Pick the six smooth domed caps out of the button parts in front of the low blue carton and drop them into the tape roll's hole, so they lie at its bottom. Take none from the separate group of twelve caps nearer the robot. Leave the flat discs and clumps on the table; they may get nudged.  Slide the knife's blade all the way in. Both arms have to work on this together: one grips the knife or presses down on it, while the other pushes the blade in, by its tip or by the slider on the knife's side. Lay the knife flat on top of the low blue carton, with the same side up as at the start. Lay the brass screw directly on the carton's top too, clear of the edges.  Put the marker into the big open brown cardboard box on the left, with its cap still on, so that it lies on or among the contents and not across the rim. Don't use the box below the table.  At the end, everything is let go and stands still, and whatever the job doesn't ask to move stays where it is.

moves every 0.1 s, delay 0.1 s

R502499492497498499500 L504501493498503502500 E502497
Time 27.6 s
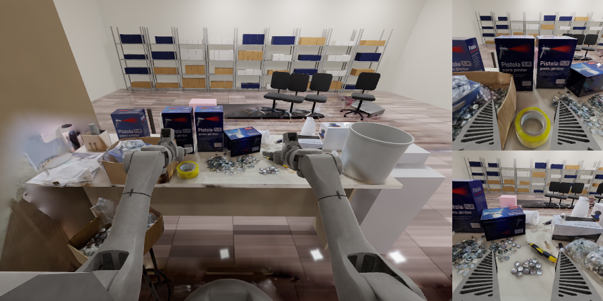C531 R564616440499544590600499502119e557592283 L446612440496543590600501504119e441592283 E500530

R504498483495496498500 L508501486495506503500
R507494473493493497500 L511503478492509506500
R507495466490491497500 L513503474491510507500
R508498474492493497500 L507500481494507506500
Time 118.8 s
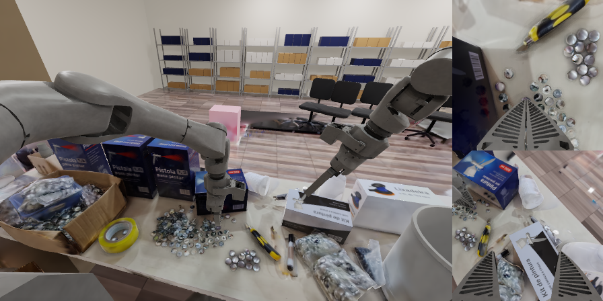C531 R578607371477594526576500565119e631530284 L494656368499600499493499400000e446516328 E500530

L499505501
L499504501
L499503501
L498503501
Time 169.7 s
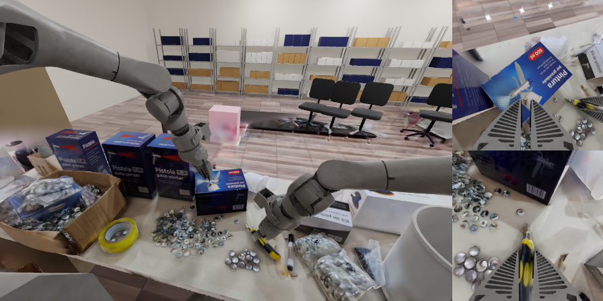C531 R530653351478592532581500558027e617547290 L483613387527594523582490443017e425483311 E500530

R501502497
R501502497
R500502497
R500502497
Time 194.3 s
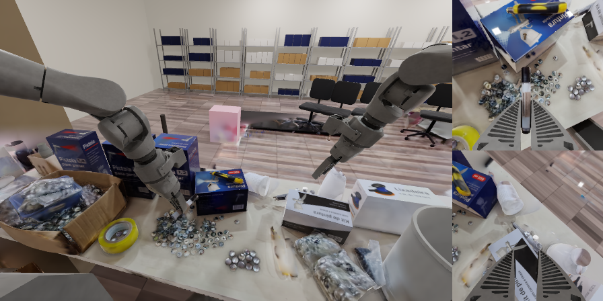C531 R586602380481594529584500555044e627512283 L462620354521596517583492445017e400484294 E500530

L469494504501503501500
L464493505501503501500
L477494504
L476495504500501500500
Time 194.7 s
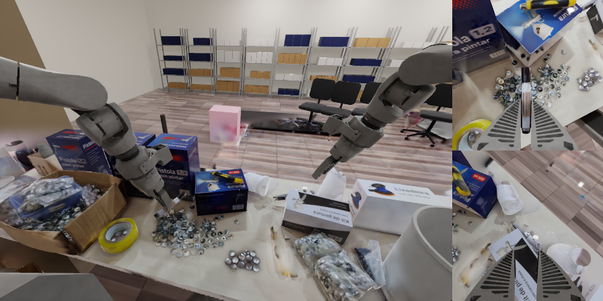C531 R586602380481594529584500555044e627512283 L450619356520597517581494441017e395485288 E500530

L469495504501503501500
L464494504501503501500
L477494503
L477494504500501500500e497496491
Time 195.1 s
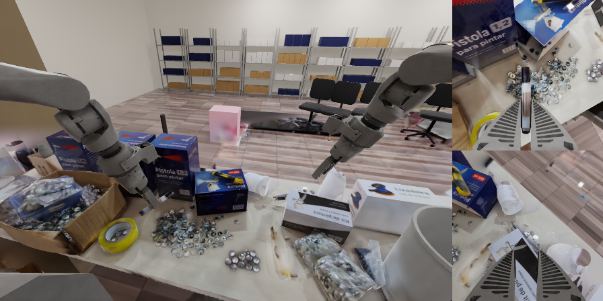C531 R586602380481594529584500555044e627512283 L438617357519597517578496438017e391486283 E500530

L469494504501503500500e496495489
L466491509502503500500
L480490510
L479492507502502500500
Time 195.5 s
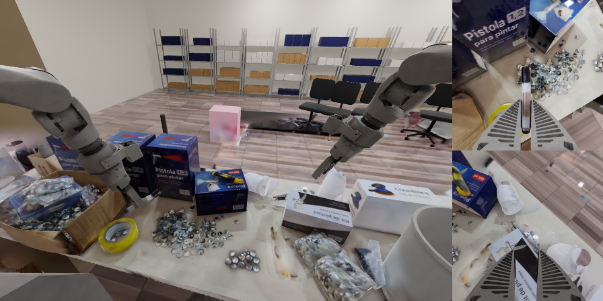C531 R586602380481594529584500555044e627512283 L426616357518597516576496435017e390485279 E500530

L471494506501503501500
L467492508502503500500
L478493507
L479493505501501499500
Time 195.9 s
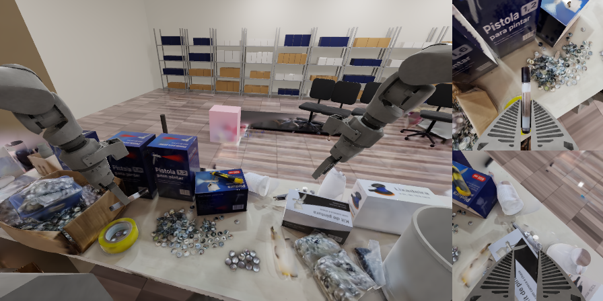C531 R586602380481594529584500555044e627512283 L413614359518597517573499432017e388486275 E500530

L471494503501502500500
L465493503e492508488
L479493504e493509490
L479496501501500499500
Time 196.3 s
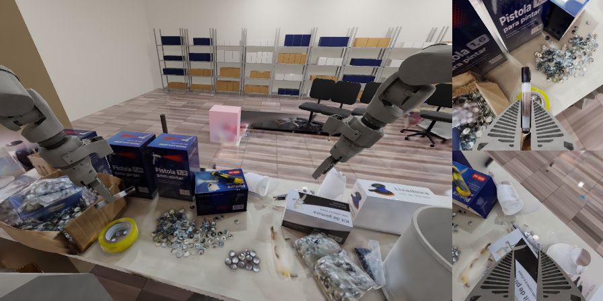C531 R586602380481594529584500555044e627512283 L402613359517597517572500430017e386487272 E500530

L471496498
L466495498
L478494501
L478495501
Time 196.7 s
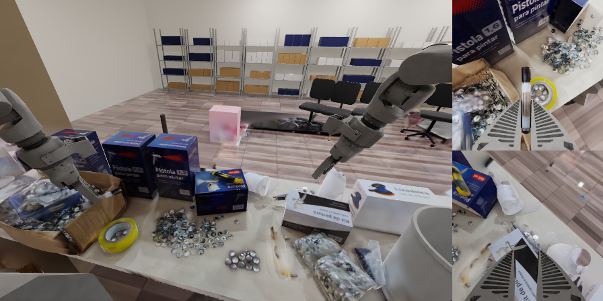C531 R586602380481594529584500555044e627512283 L390613357517597517572500430017e384489269 E500530

L470496498e494512492
L465496498e494513492
L479499497
L478500496
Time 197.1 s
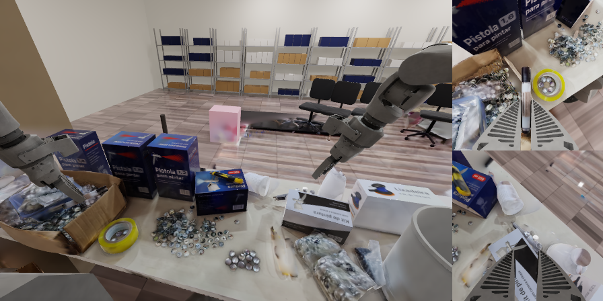C531 R586602380481594529584500555044e627512283 L378611356517597517572500430017e382492266 E500530

L470499495
L465499495
L477500496
L480510497
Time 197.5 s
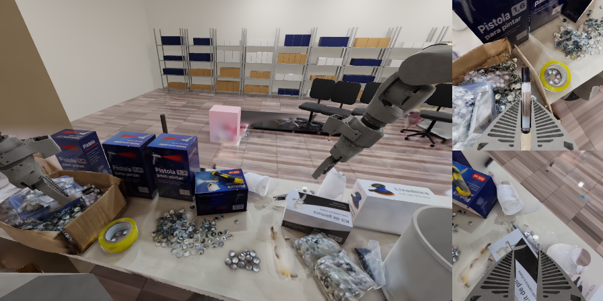C531 R586602380481594529584500555044e627512283 L367611355518597518572500431017e382494267 E500530

L477519497
L485516495
L495522496
L501529501
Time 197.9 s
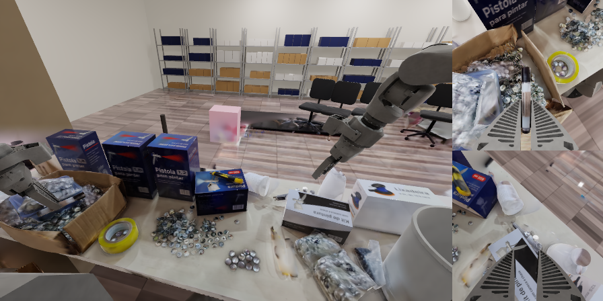C531 R586602380481594529584500555044e627512283 L360618354517597518572500430017e383497272 E500530

L501523498
L501521497
L502520502
L501522499
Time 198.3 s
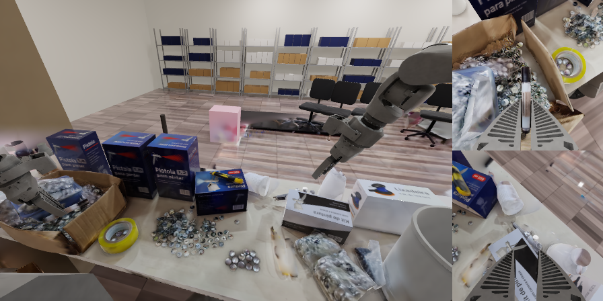C531 R586602380481594529584500555044e627512283 L359626354517597518572500430017e383499275 E500530

L501514499
L502511500
L502510502
L502510501
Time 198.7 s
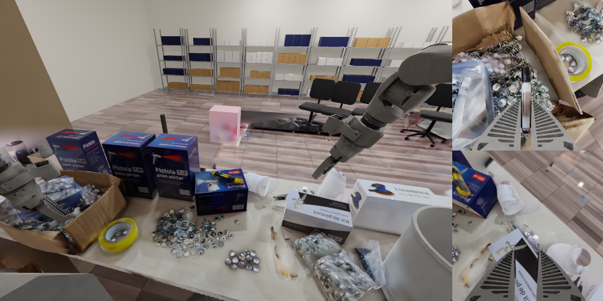C531 R586602380481594529584500555044e627512283 L359633353517597517572500430017e384502278 E500530

L502508502
L502506502
L502503502
L502502502
